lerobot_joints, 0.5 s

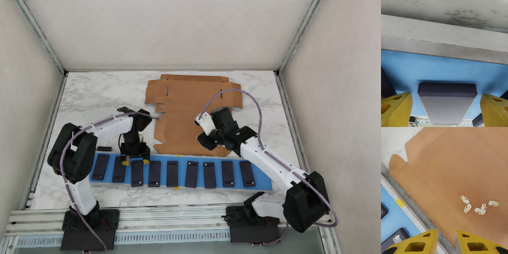R joints 31 72 51 -32 -8 -12, 277 -118 146, 44 41 -80, 69 -73 0, 15. L joints -29 107 69 -69 9 -33, 211 149 44, -32 -1 -95, 7 -100 -1, 60. Camera -157 -26 977, 50 -5 -87, -3 -100 4
{"right_j1.pos": 31.0, "right_j2.pos": 72.1, "right_j3.pos": 50.7, "right_j4.pos": -32.3, "right_j5.pos": -8.2, "right_j6.pos": -11.9, "right_grip.pos": 17, "left_j1.pos": -28.9, "left_j2.pos": 106.7, "left_j3.pos": 69.4, "left_j4.pos": -68.5, "left_j5.pos": 9.3, "left_j6.pos": -32.5, "left_grip.pos": 64}

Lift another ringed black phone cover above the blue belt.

{"right_j1.pos": 31.0, "right_j2.pos": 72.1, "right_j3.pos": 50.7, "right_j4.pos": -32.3, "right_j5.pos": -8.2, "right_j6.pos": -11.9, "right_grip.pos": 16, "left_j1.pos": -29.0, "left_j2.pos": 106.7, "left_j3.pos": 69.4, "left_j4.pos": -68.4, "left_j5.pos": 9.4, "left_j6.pos": -32.5, "left_grip.pos": 0}
